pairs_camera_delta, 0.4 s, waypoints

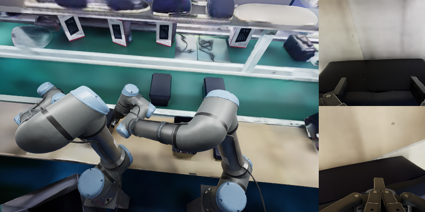R -281 121 1025, -45 66 60, -21 58 -79, 0. L -466 98 1060, 34 61 72, 23 -80 56, 88. Camera 1022, 2 -57 -82

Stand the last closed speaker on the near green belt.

R: position x=-5 y=+16 z=+24 rotation rx=-0.1 ry=+0.2 rz=+0.0 | L: position x=+4 y=+15 z=+21 rotation rx=+0.0 ry=+0.1 rz=-0.8
